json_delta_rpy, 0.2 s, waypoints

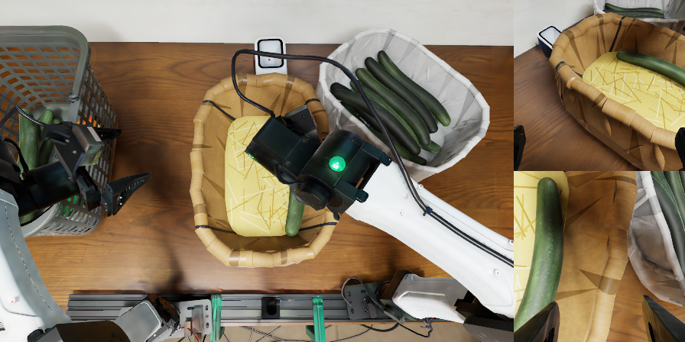R 274 -84 250, 52 -27 -81, 21 -88 43, 49. L 280 247 306, 49 -77 -41, -84 -54 0, 96. Camera 67 56 789, 33 -4 -94, -9 -100 2

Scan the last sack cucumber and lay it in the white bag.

{"right": {"position": {"x": -31.0, "y": 37.7, "z": -36.5}, "rotation": {"roll": -0.8, "pitch": -4.4, "yaw": -12.1}}, "left": {"rotation": {"roll": 0.0, "pitch": -0.1, "yaw": 0.1}}}
